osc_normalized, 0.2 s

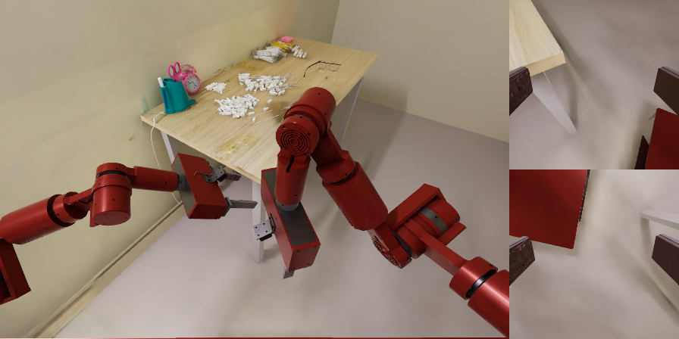R 347 -55 56, -1 0 -100, 97 25 -1, 94. L 512 28 55, 35 -74 -57, -90 -43 1, 94. Base. Head 0 46. Camera 112 -1 543, 70 0 -72, 0 -100 0

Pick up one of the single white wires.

[0.000, 0.000, 0.000, 0.000, 0.000, 0.000, -1.00, 0.000, 0.000, 0.000, 0.000, 0.000, 0.000, -1.00, 0.035, -0.050, 0.019, 0.000, 0.000]
